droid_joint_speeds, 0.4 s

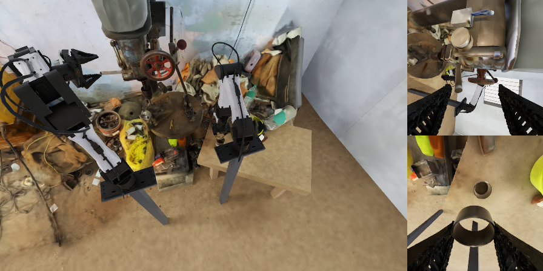R joints -9 163 57 18 -2 -1, 268 -278 187, 3 2 -100, -14 -99 -3, 60. L joints 23 98 87 -64 72 -11, 376 226 757, 44 -85 -30, 6 -30 95, 80. Camera -341 49 1240, 51 -18 -84, -33 -94 0

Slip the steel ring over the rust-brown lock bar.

[0.14, -0.35, -0.50, 0.36, -0.07, 0.15, 0.79, 0.05, -0.16, -0.30, 0.02, -0.05, 0.22, 0.09]
